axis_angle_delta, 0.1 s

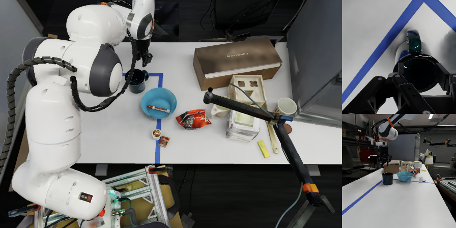R 570 -319 158, -5 16 -99, -93 -36 -1, 49. Camera -167 -259 1012, 43 -13 -89, -28 -96 0

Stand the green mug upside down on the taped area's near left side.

position: 0.7 -1.5 -0.5; rotation: 0.11 0.25 0.96 5.6; gripper: 4.9
